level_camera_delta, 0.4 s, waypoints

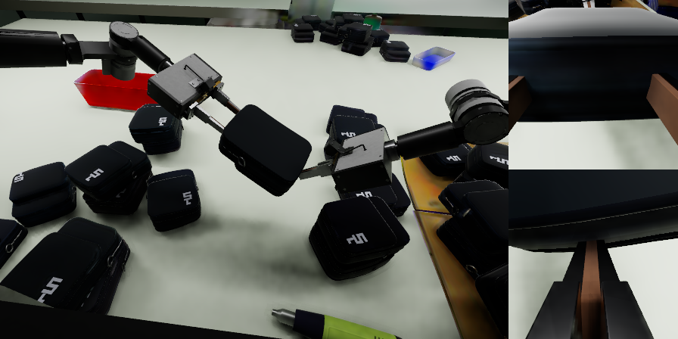R 109 390 348, -76 61 22, 42 20 89, 0. L -52 317 440, 78 46 -43, -48 0 -88, 61. Base. Head 6 47. Camera 612, 0 73 68, 100 0 0

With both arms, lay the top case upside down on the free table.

R482510491494509497500 L487516506505510508499 B500500501
